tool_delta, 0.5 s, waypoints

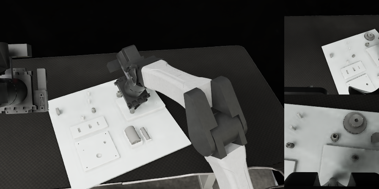R -33 667 579, -27 86 43, 85 0 53, 13. L -283 498 438, -5 68 73, 100 0 6, 74. Camera 711, 0 72 70, 100 0 0

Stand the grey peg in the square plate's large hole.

R511468432503506491488 L499500500500500500500
